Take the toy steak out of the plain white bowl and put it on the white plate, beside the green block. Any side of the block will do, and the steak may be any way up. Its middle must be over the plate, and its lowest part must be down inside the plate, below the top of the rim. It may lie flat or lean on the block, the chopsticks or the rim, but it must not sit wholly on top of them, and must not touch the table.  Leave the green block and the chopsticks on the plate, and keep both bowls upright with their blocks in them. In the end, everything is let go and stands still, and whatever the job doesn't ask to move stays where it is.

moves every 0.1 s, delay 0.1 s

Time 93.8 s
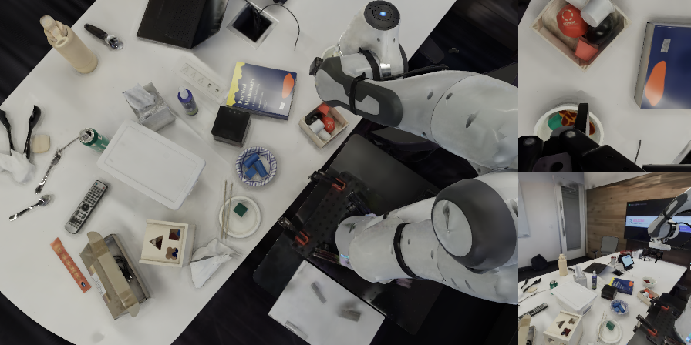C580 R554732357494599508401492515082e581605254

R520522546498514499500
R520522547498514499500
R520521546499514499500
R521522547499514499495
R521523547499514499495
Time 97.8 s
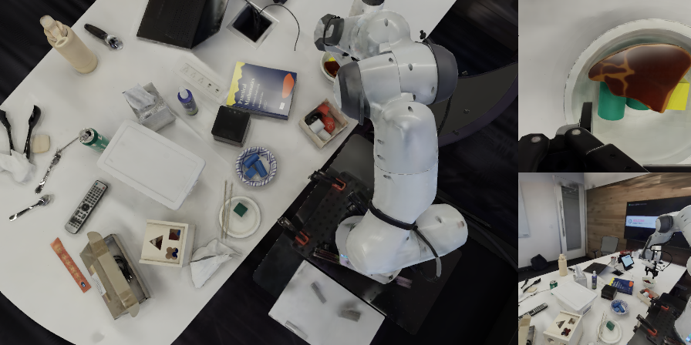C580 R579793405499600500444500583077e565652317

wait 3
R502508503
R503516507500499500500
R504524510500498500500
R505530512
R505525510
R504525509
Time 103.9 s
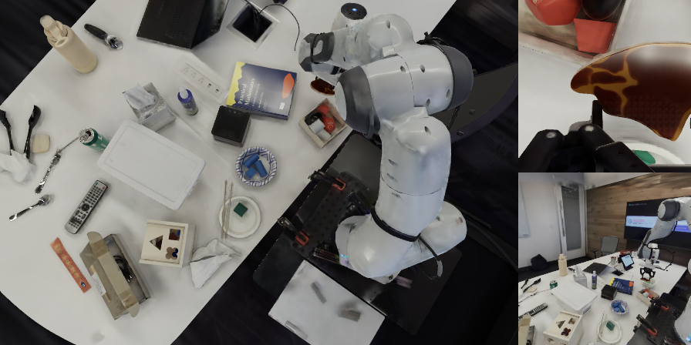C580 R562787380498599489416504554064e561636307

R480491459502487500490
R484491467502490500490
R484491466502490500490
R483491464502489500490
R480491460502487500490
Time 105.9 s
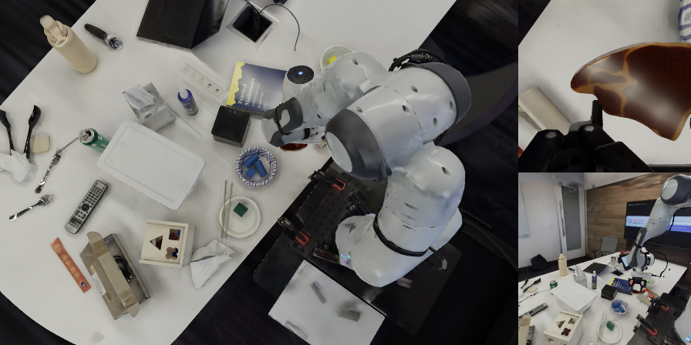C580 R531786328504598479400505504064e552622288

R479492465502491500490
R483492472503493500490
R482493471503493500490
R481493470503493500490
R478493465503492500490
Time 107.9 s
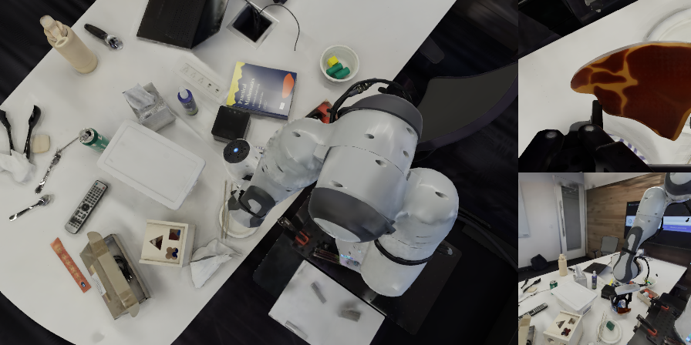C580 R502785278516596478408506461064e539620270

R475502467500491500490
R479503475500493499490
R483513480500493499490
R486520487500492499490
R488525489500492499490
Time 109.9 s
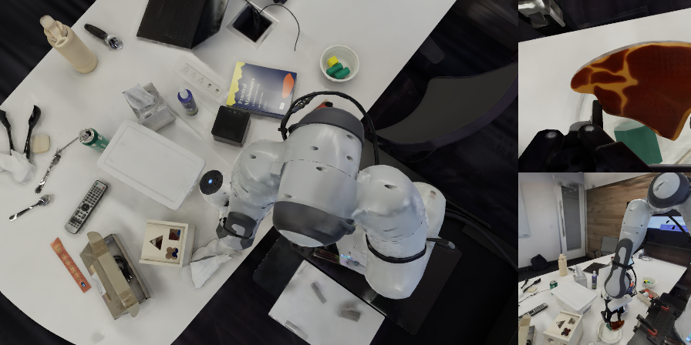C580 R492798262524595479421507439064e524631269

R498503503
R498502501
hold
hold
hold
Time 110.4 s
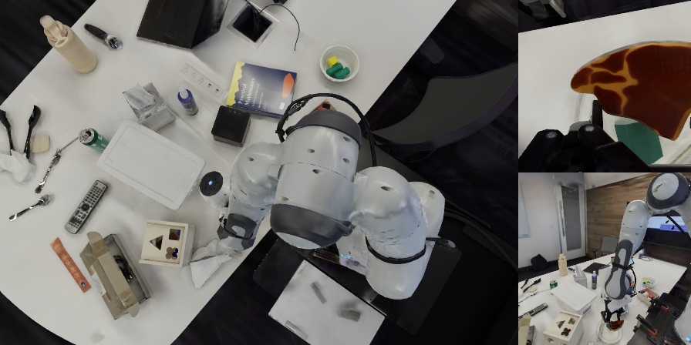C580 R492799263524595481422507438064e523631268

hold
hold
hold
R499507496499501500490
R498515492499502500490
R498523492
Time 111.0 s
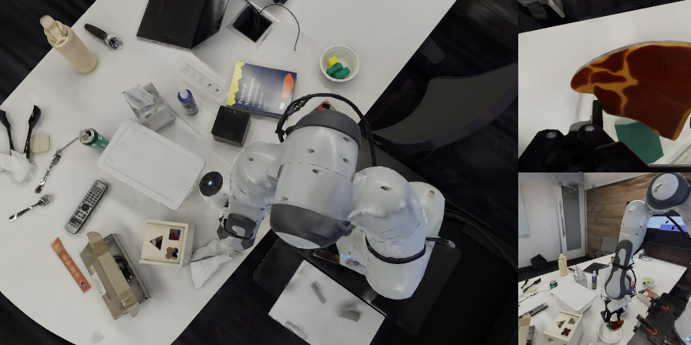C580 R492799263524595481421507439064e522632268

R497528492
R497530494
R497528496
R498523498
R498519499
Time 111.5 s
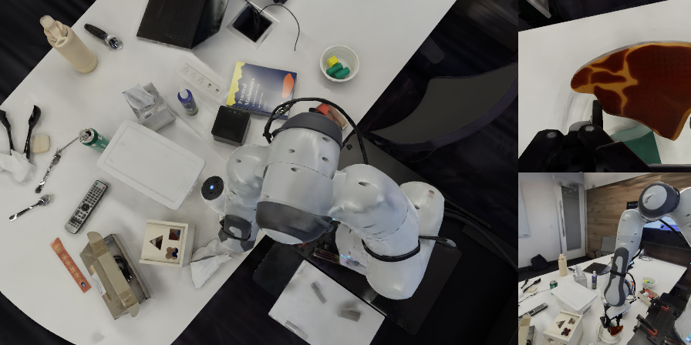C580 R492808261523595480421507439064e517639270

R498515500
R498513500
R498511500
R499509500
R499509500
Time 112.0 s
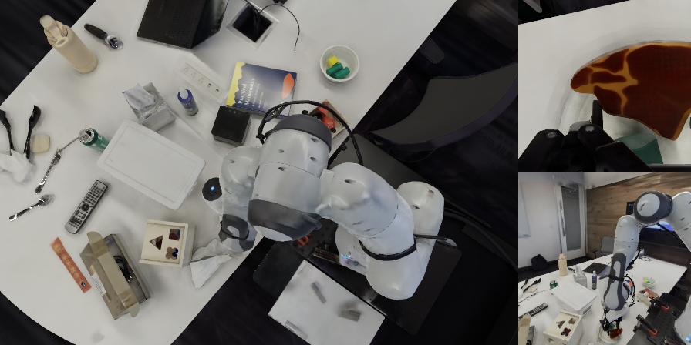C580 R491813261523595480420507440064e514644271

R499509500
R499508500
R499505500
R499503500
hold
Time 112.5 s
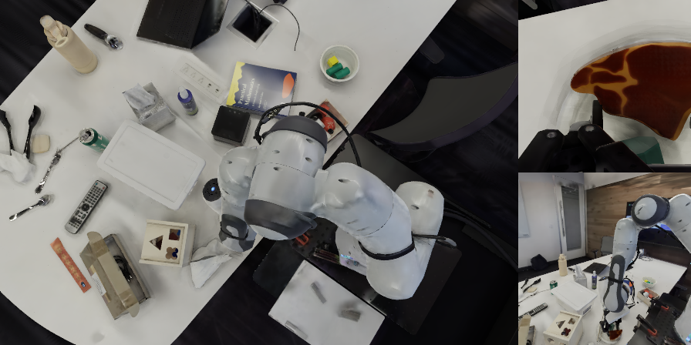C580 R491816261523595480420507440064e513646271

hold
R500500500500500501514
R500500500500500500508
R501500500500500500508
hold
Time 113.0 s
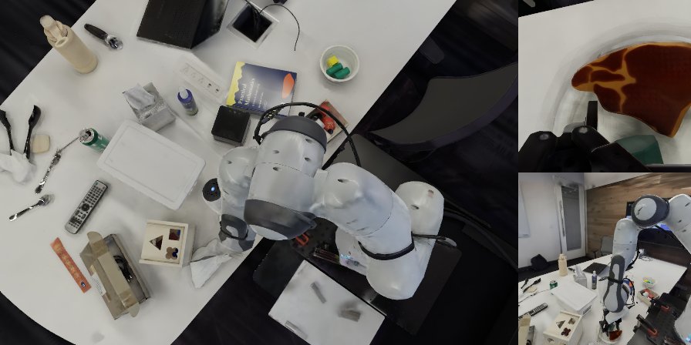C580 R491816261523595480420507440072e513646271

hold
hold
hold
hold
hold
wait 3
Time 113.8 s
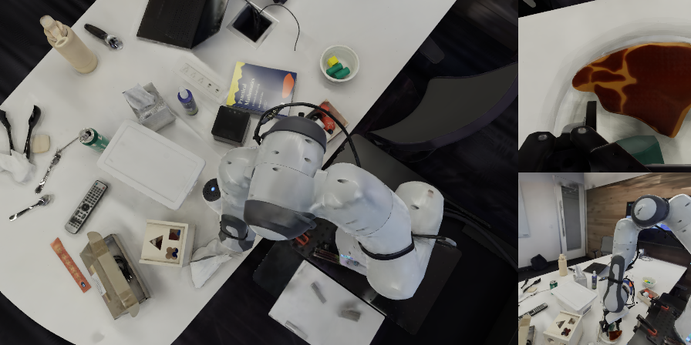C580 R491816261523595480420507440071e513647271

R501491500
R501481500
R501469500
R501456500
R502446499501500502500
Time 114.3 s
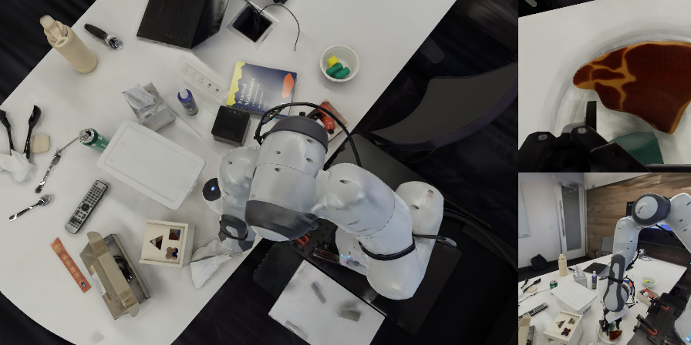C580 R491814261523595481420507440071e514644270

R503439498503500503500
R504433496505499506511
R506430495507499508511
R507434496508500509513
R507440497508501509505
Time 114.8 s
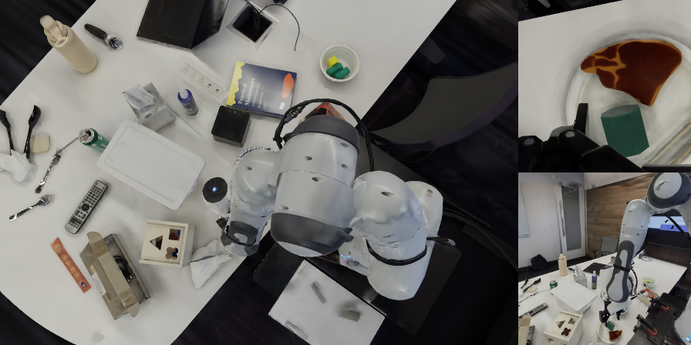C580 R489796262516598486421504439083e524630264

R508458499506502506500
R507473500504502503500
R505485502503502502500
R503492502
R502494502
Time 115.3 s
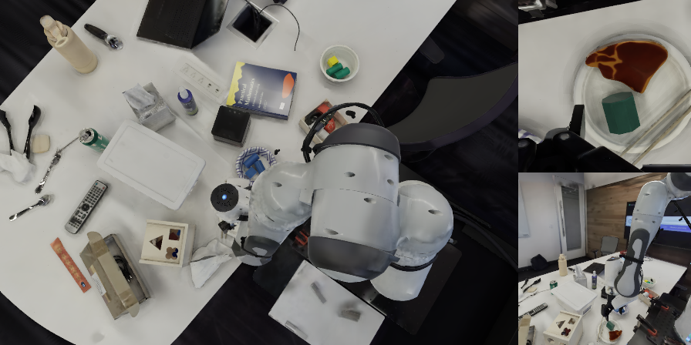C580 R490785261510599491421502439087e534619258

R501495501
R501494501
R500495501
R501496501
R501498501
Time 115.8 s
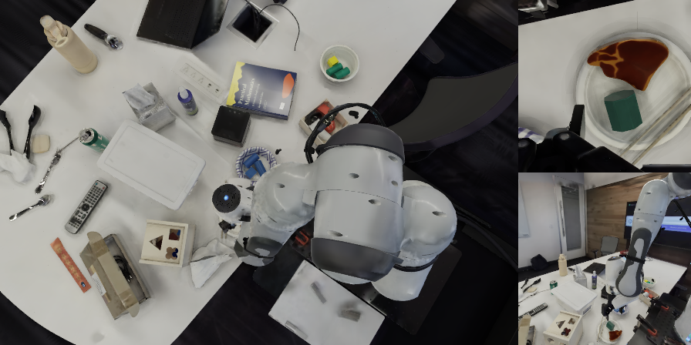C580 R490784261509599492420503440087e535619257

hold
hold
hold
hold
hold
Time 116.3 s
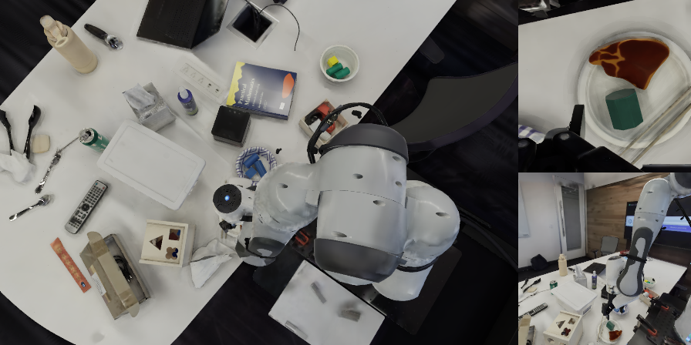C580 R491783261509599492420503440087e536618257

hold
hold
hold
hold
hold
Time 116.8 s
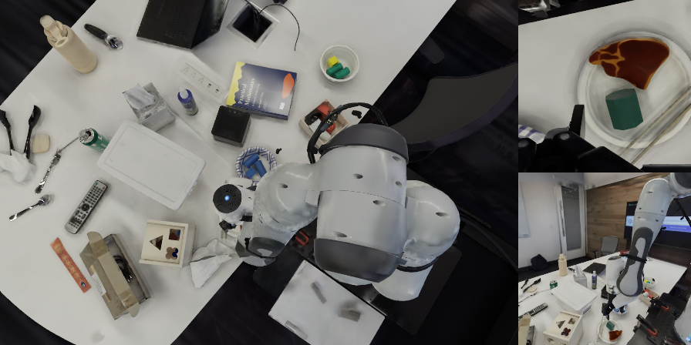C580 R491783261509599492420503440087e536618257

hold
hold
hold
hold
hold
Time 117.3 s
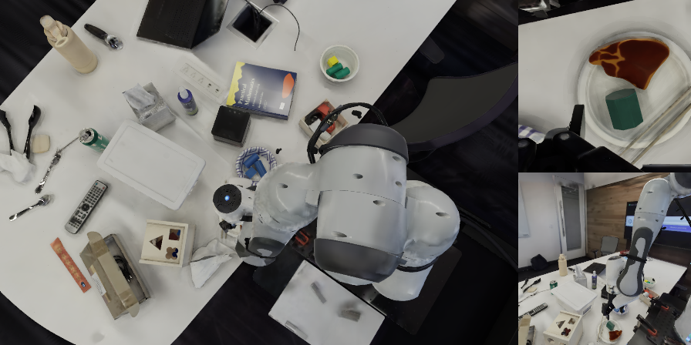C580 R491783261509599492420503440087e536618257

done
